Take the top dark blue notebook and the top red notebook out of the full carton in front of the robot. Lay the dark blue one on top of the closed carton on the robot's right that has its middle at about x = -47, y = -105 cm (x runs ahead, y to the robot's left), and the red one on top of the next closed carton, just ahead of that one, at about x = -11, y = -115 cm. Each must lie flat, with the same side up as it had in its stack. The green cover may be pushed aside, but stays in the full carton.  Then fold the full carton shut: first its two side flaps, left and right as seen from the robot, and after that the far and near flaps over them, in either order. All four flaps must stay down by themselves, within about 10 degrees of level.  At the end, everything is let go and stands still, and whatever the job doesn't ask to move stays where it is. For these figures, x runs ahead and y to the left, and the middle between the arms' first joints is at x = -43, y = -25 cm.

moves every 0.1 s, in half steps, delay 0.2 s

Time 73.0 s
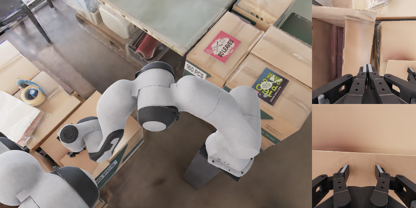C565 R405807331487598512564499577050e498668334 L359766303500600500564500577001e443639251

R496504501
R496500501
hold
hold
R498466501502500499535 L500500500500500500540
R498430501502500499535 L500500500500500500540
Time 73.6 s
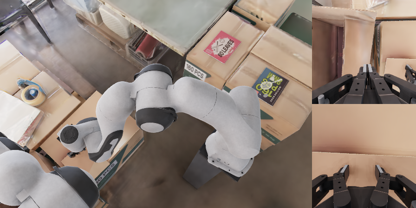C565 R404810332487598512564499577050e497669334 L359766303500600500564500577001e443639251

R519398510500500500532 L500500500500500500540
R538396520499500498524 L500500500500500500540
R566408541497500497515 L500500500500500500540
R577410550499500498507 L500500500500500500540
R583410550 L500500500500500500540
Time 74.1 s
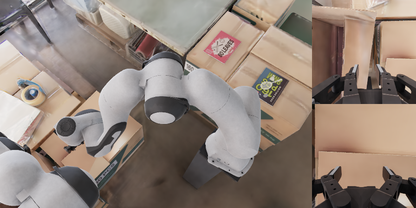C565 R407792334486598513564499577078e504657335 L359766303500600500564500577032e443639251

R577416544 L500500500500500500535
R557438530 L500500500500500500526
R542456522 L500500500500500500516
R521482506 L500500500500500500507
R507496499
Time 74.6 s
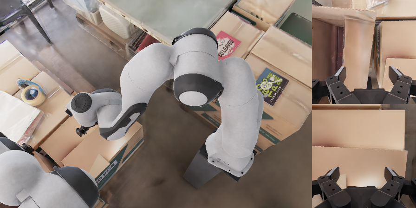C565 R425769348487598513564499577085e524636339 L359766303500600500564500577081e443639251

R500502497
hold
hold
hold
hold
